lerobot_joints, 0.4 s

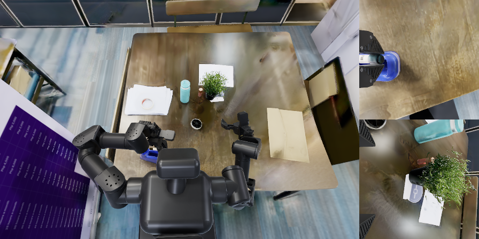R joints 5 -15 -22 -139 11 74 48, 479 -352 142, 79 19 -59, 25 -97 2, 108. L joints -70 47 -73 -150 1 84 -83, 265 67 163, -7 -24 -97, -96 29 0, 18. Camera -106 0 1255, 46 -2 -89, -3 -100 1
{"right_j1.pos": 4.9, "right_j2.pos": -15.2, "right_j3.pos": -21.6, "right_j4.pos": -139.5, "right_j5.pos": 10.9, "right_j6.pos": 73.9, "right_j7.pos": 47.7, "right_grip.pos": 100, "left_j1.pos": -70.4, "left_j2.pos": 46.8, "left_j3.pos": -72.7, "left_j4.pos": -149.5, "left_j5.pos": 1.4, "left_j6.pos": 84.1, "left_j7.pos": -82.7, "left_grip.pos": 16}

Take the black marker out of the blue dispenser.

{"right_j1.pos": 4.9, "right_j2.pos": -15.2, "right_j3.pos": -21.6, "right_j4.pos": -139.5, "right_j5.pos": 10.9, "right_j6.pos": 73.9, "right_j7.pos": 47.7, "right_grip.pos": 100, "left_j1.pos": -81.3, "left_j2.pos": 39.1, "left_j3.pos": -88.3, "left_j4.pos": -139.2, "left_j5.pos": -1.9, "left_j6.pos": 81.4, "left_j7.pos": -83.4, "left_grip.pos": 5}
